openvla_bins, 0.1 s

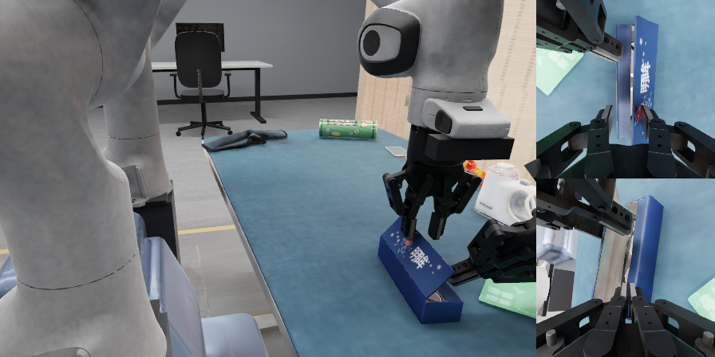R 258 126 489, -70 51 50, 71 55 44, 1. L 229 72 545, -1 93 37, -100 2 -8, 32. Camera 353, 0 -93 -37

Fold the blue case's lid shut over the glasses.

131 126 127 128 128 128 0 131 130 129 128 128 128 97
